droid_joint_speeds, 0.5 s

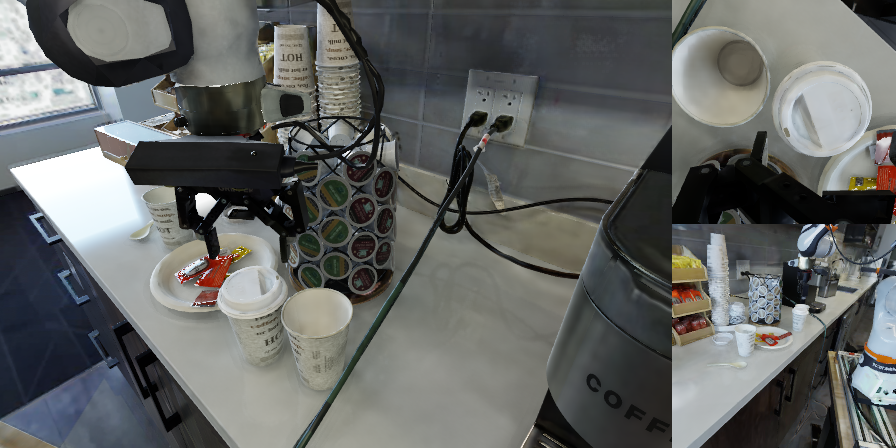R joints 4 -10 -51 -138 -9 132 -58, 326 -348 166, 0 0 -100, -29 96 0, 89. Camera 2 -615 456, 78 35 -52, 40 -92 -3

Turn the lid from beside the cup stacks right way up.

[0.00, 0.00, 0.00, 0.00, 0.00, 0.00, 0.00, 0.00]
